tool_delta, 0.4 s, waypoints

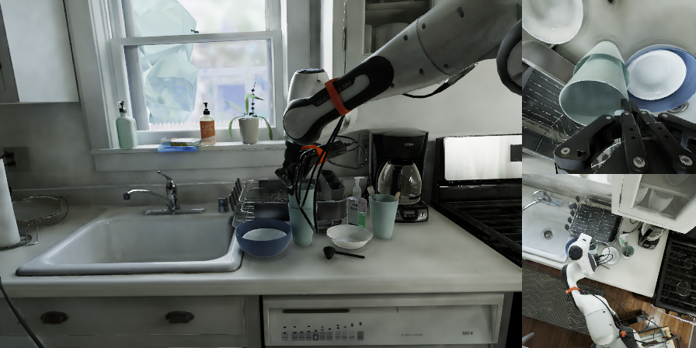R 80 257 904, -11 93 35, -80 12 -58, 4. Camera 439, -1 22 97, 100 4 0

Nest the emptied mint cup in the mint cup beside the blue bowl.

R506503535500497500496
